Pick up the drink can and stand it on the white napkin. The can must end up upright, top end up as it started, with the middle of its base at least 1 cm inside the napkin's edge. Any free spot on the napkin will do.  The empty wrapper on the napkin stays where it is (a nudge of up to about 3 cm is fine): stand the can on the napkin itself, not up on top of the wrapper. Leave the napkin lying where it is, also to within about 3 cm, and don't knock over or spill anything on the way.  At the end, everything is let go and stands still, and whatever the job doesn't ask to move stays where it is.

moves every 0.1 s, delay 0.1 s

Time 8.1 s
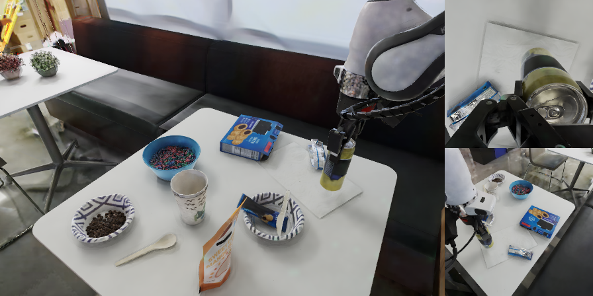C538 R571612385500600500429500430059e631477311

R495514509
R496511509
R496507509
R496504508
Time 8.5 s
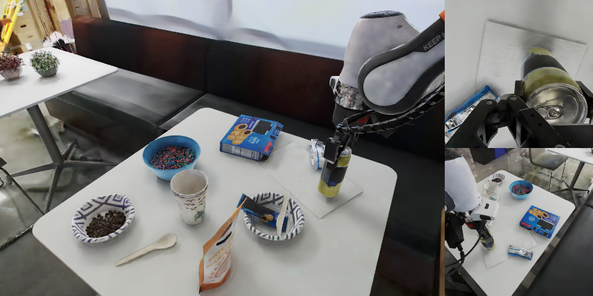C538 R571619386501600500429501429059e627478315

R496503508
R496502508
R496502508
R496500507
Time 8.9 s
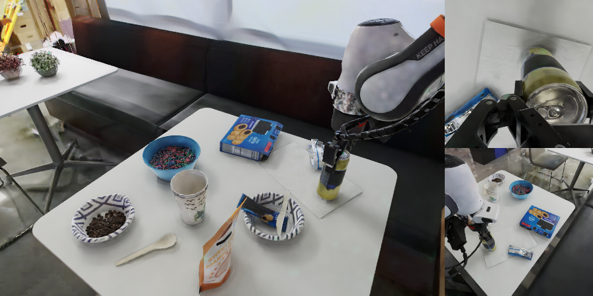C538 R571621386501600500429501429059e625478317

R496500507
R496499507
R496499507
R496499507
R496499507
R496499506
R497500504
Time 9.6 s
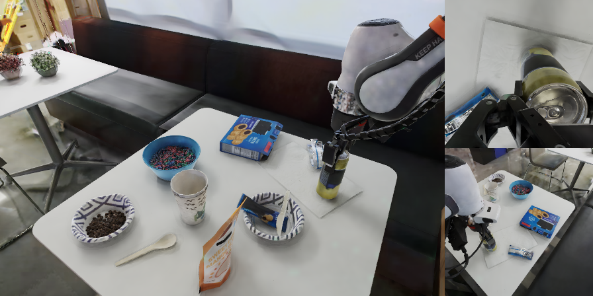C538 R571622387501600500430501429059e624479318

R497500501
R497500499
R497500498
R498500498
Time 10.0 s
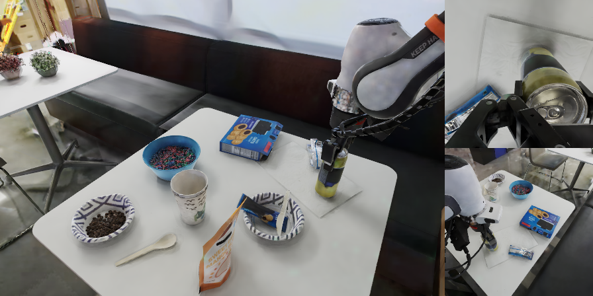C538 R570622389500600500429500429059e624479319

R498500498
R499500498
R499500498
R500500498
R500500498
R501500498
R501500498
R501500498
R501500498
R501500498
R501499498
R501499498
R501499498
R501499498
R501498498499500500530
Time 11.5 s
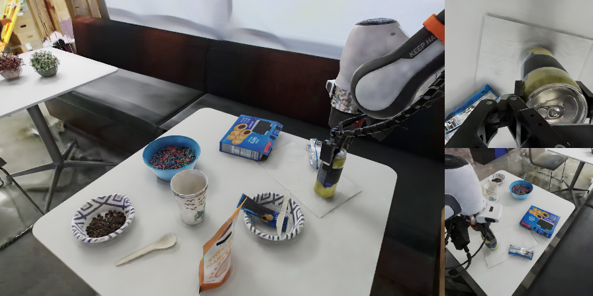C538 R570622388500600500429500429059e624479319

R501497498499500500530
R501491498499500500530
R502484499500500499522
R502466499500500499514
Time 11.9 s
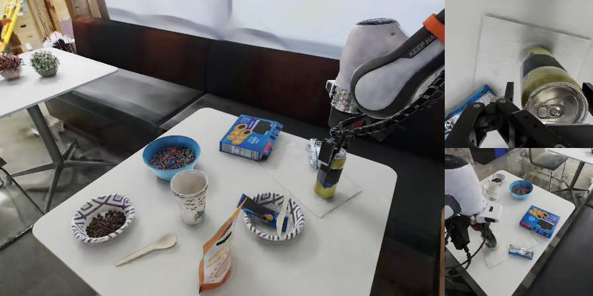C538 R569621388500600500429500429080e624479318

R502451500500500499505
R503439501
R504433502
R505450502
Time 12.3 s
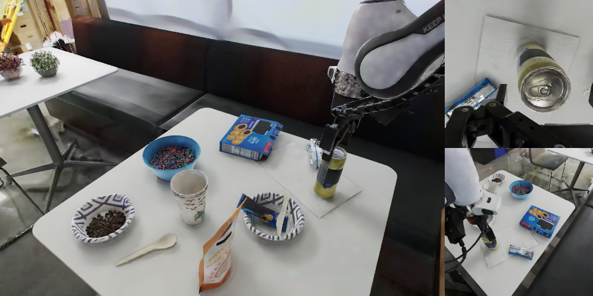C538 R568610387499600498430498429089e629477313

R506469502
R507486502
R507496503501501497500
R507499504501501497500
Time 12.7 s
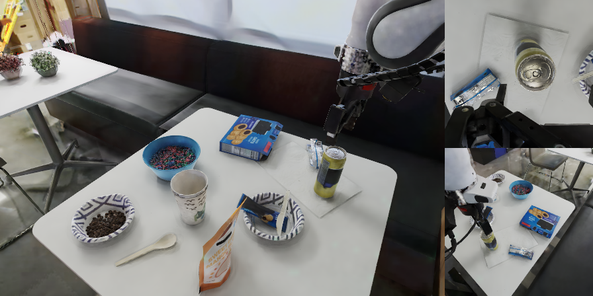C538 R568600387498600499430498429089e635477307

R506499504501501497500
R505499504
R503498504
R502498503
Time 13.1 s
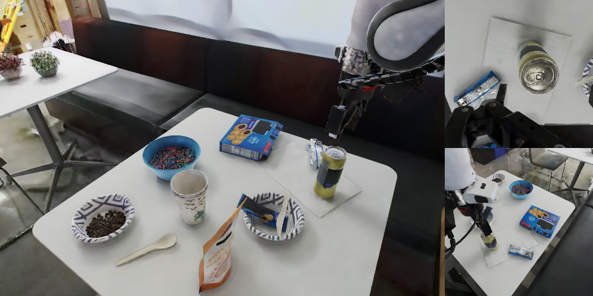C538 R570601387500600499430500429089e635477307

R500498503
hold
hold
hold
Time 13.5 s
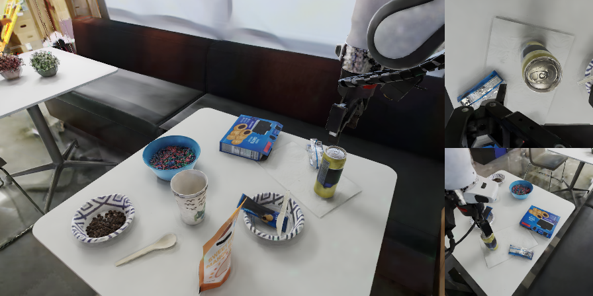C538 R570600388501600500429500429089e635477307

hold
hold
hold
hold
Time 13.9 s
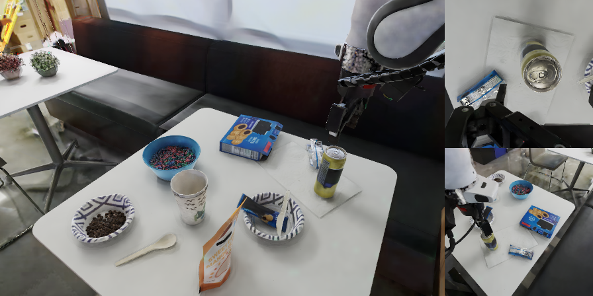C538 R570600388501600500429500429089e635477307

hold
hold
hold
hold
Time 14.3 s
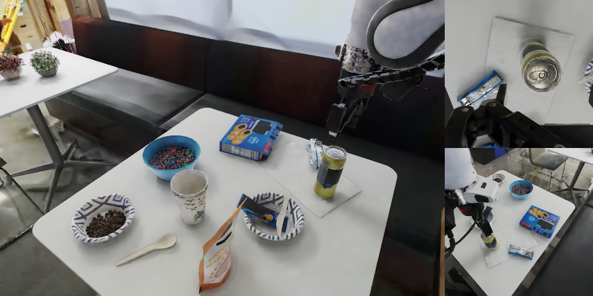C538 R570600388501600500429500429089e635477307

hold
hold
hold
hold
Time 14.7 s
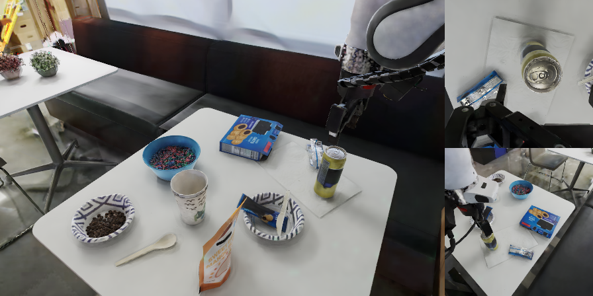C538 R570600388501600500429500429089e635477307

done
